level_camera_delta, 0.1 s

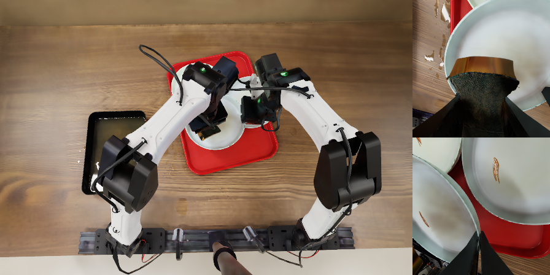R 116 803 310, -35 93 -3, 93 35 3, 3. L -1 763 281, -1 100 -2, 90 1 44, 46. Camera 894, 0 95 30, 100 0 0

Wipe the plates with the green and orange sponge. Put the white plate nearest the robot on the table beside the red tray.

R500500500500500500497 L502497502501500499496
